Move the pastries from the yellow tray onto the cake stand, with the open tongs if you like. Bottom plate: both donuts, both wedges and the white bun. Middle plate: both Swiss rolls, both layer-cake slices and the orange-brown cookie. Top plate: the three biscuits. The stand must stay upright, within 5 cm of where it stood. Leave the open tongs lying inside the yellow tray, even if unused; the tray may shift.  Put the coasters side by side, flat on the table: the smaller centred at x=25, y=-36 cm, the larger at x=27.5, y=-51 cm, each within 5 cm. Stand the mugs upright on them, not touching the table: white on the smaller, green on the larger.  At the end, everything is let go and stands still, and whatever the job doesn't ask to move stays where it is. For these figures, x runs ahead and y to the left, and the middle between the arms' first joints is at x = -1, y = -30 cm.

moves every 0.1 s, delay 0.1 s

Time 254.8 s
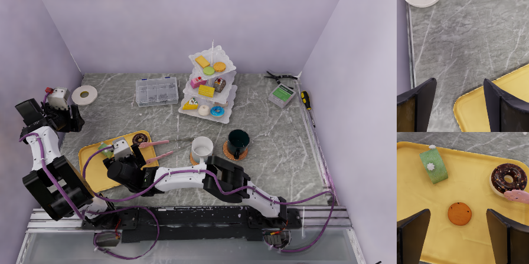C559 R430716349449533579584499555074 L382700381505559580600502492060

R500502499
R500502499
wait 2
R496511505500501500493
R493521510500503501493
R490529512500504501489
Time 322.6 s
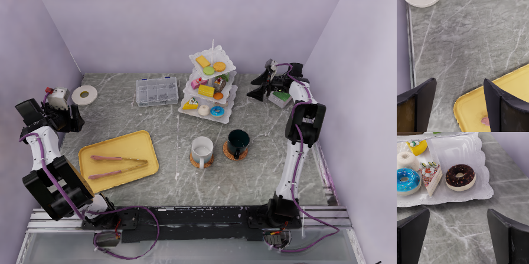C559 R560710436407517532533503594076 L382700380505559580600502492061

R500508501
R500508501
R500508501
R500508501
R499507501
R500507501
R500507501
R500507501
R500506501
R500503501
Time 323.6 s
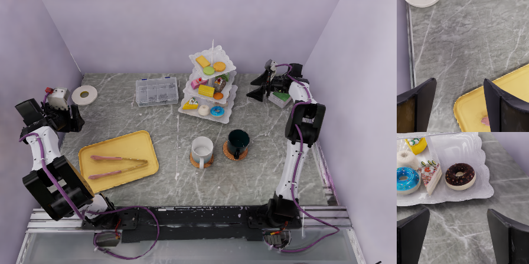C559 R560711437407517532533503594076 L382700380505559580600502492061

hold
hold
hold
hold
hold
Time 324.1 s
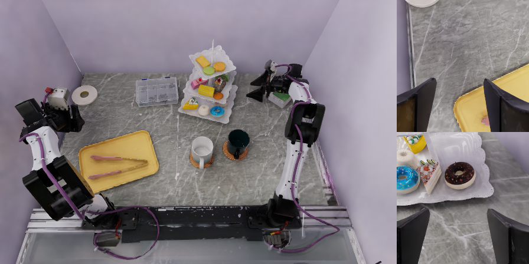C559 R560712437407517532533503594076 L382700380505559580600502492061

hold
hold
hold
hold
hold
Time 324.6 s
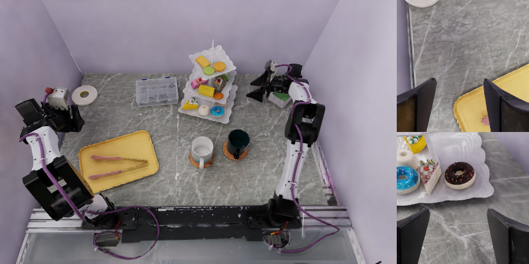C559 R560712437407517532533503594076 L382700380505559580600502492061

hold
hold
hold
hold
hold
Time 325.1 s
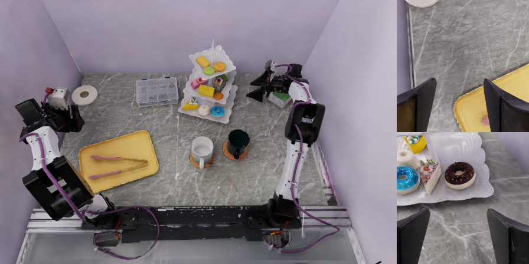C559 R560712437407517532533503594076 L382700380505559580600502492061

done
